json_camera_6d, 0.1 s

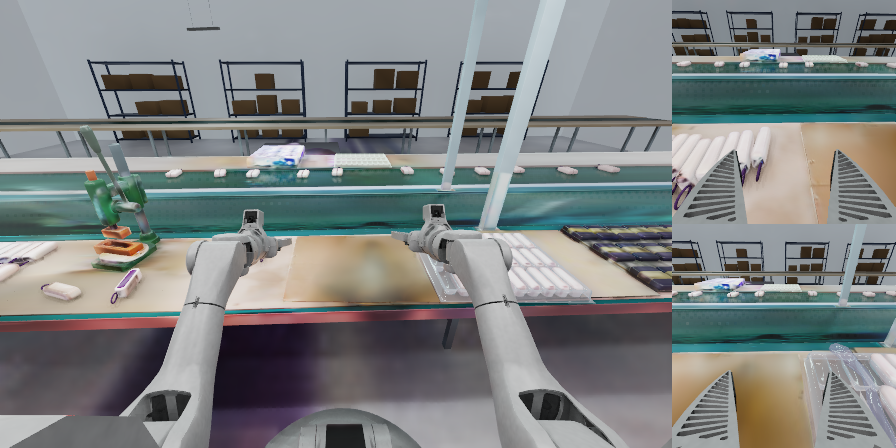R 248 33 876, -2 -6 100, 100 0 2, 119. L -213 56 880, 0 -1 100, 100 -2 0, 119. Base. Camera 571, 0 -89 -46
{"right": {"position": [0.248, 0.033, 0.876], "rotation": [0.000, -0.998, -0.058, 1.000, 0.000, 0.016], "gripper": 0.119}, "left": {"position": [-0.213, 0.056, 0.880], "rotation": [-0.018, -1.000, -0.010, 1.000, -0.018, 0.002], "gripper": 0.119}, "base": [0.000, 0.000, 0.000]}

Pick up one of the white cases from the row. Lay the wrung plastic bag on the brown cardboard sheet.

{"right": {"position": [0.248, 0.033, 0.876], "rotation": [0.000, -0.998, -0.058, 1.000, 0.000, 0.016], "gripper": 0.119}, "left": {"position": [-0.213, 0.056, 0.880], "rotation": [-0.018, -1.000, -0.011, 1.000, -0.018, 0.002], "gripper": 0.119}, "base": [0.010, 0.001, 0.000]}
